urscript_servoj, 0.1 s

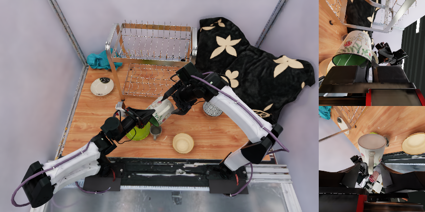R joints 44 88 99 -70 -6 86, 222 -16 277, 29 44 -85, -57 -64 -52, 66. L joints -45 43 18 26 -4 -100, 207 59 251, 75 -66 0, 11 13 98, 7. Camera -178 7 942, 51 2 -86, 2 -100 -2
servoj([0.7703, 1.5297, 1.7311, -1.2240, -0.1132, 1.4981]) # right
rq_move(64) # right
servoj([-0.7904, 0.7520, 0.3082, 0.4516, -0.0654, -1.7390]) # left
rq_move(236) # left

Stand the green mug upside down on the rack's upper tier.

servoj([0.7799, 1.5511, 1.6728, -1.1600, -0.1034, 1.5039]) # right
rq_move(255) # left
